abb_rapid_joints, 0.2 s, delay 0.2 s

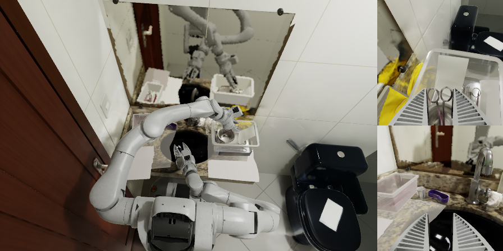R joints -70 -47 -68 -133 47 -16 -55, 486 38 101, 86 34 -37, 37 -93 0, 41. L joints -17 -10 115 -54 -98 36 -14, 599 -293 195, 28 -55 -79, -94 -33 -10, 45. Camera -169 -42 1303, 56 3 -83, 8 -100 2
T_ROB_R: MoveAbsJ [-70.3,-46.6,-67.5,-132.9,47.3,-15.6,-55.2], vmax, fine, tool0;
T_ROB_R: g_MoveTo 41.3;
T_ROB_L: MoveAbsJ [-16.9,-9.8,114.7,-53.7,-98.2,36.4,-13.6], vmax, fine, tool0;
T_ROB_L: g_MoveTo 45.1;

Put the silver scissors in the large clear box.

T_ROB_R: g_MoveTo 40.5;
T_ROB_L: MoveAbsJ [-9.8,-12.7,117.1,-47.7,-93.9,30.6,-15.8], vmax, fine, tool0;
T_ROB_L: g_MoveTo 32.6;
